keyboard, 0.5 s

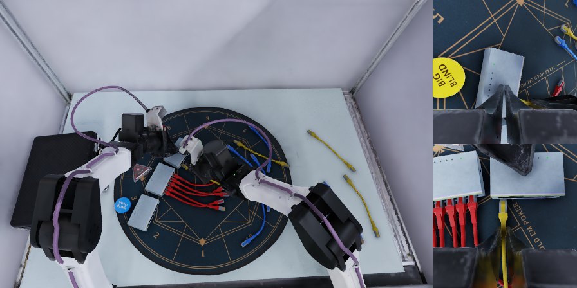R -61 810 335, -70 59 41, 51 1 86, 6. L -123 792 404, 56 64 52, 82 -51 -26, 0. Camera 837, 2 88 47, 100 -2 0

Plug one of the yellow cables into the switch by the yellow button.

R> a2 w1 x6
